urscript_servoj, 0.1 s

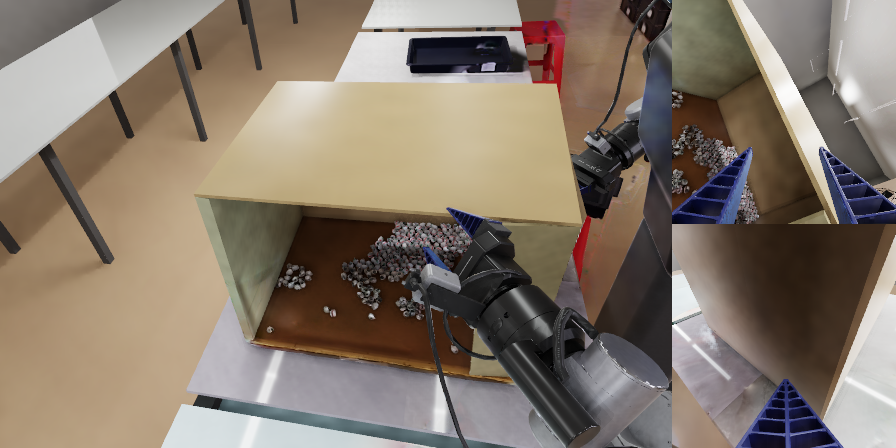R joints 62 -42 5 -134 44 -29 -35, 162 -167 145, 72 62 -31, 65 -76 0, 0. L joints -10 47 30 -100 123 70 89, 420 257 399, 57 -82 0, -41 -29 87, 67. Camera 425 753 848, 21 -72 -66, -97 -21 -8
servoj([1.0795, -0.7292, 0.0881, -2.3390, 0.7688, -0.5001, -0.6183]) # right
rq_move(255) # right
servoj([-0.1804, 0.8209, 0.5213, -1.7429, 2.1420, 1.2303, 1.5573]) # left
rq_move(89) # left

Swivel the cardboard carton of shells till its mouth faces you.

servoj([1.0780, -0.7286, 0.0864, -2.3402, 0.7681, -0.4992, -0.6176]) # right
rq_move(95) # left
